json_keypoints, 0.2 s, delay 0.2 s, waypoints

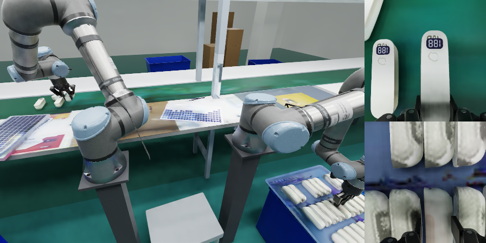R -191 -818 -357, 0 1 -100, 3 -100 -1, 41. L 653 595 53, 30 0 -95, 0 -100 0, 34. Camera -525 142 511, 82 -21 -53, -25 -97 0
{"right": {"points": [-190.9, -818.8, -237.3, -192.0, -787.3, -357.0, -190.2, -848.6, -357.5]}, "left": {"points": [617.0, 595.1, 167.3, 653.4, 568.1, 53.0, 653.5, 622.4, 53.1]}}

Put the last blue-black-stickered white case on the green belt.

{"right": {"points": [-189.9, -822.8, -243.3, -191.1, -791.7, -363.1, -189.3, -852.9, -363.4]}, "left": {"points": [616.7, 593.1, 155.4, 652.9, 583.3, 41.0, 653.0, 603.3, 41.1]}}
